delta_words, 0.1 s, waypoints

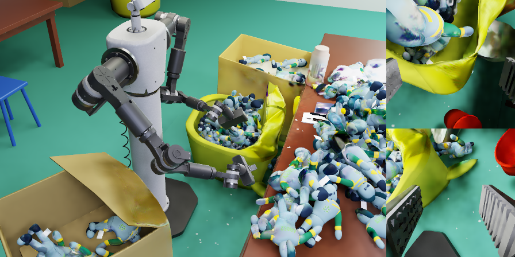R 279 1295 1504, 37 67 65, 37 53 -76, 46. L 263 1262 1866, 45 77 44, 87 -49 -4, 80. Camera 1767, 0 56 83, 100 0 0

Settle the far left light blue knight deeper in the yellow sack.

R right 0 tipaway 0 close 1 L left 54 down 12 away 10 tipnear 3 ccw 13 tipright 8 open 1
